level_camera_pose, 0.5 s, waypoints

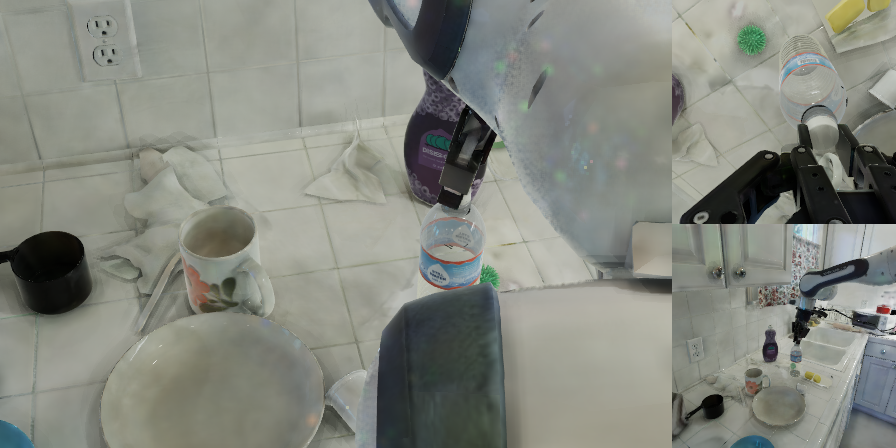R 103 594 684, -20 98 8, -35 0 -94, 25. Camera 800, -1 68 73, 100 1 0
R526649421480598508465500406025

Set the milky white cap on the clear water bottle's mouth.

R526649421480598507465499406050
